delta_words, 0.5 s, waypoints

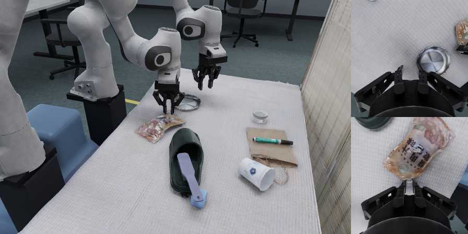R -20 582 951, 0 100 -1, -100 0 8, 17. L 141 533 1083, 0 100 -1, -91 -1 -42, 40. Camera 607, 1 55 84, 100 -1 0

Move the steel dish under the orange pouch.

R left 6 up 33 near 3 ccw 2 close 17 L right 0 tipaway 0 open 1
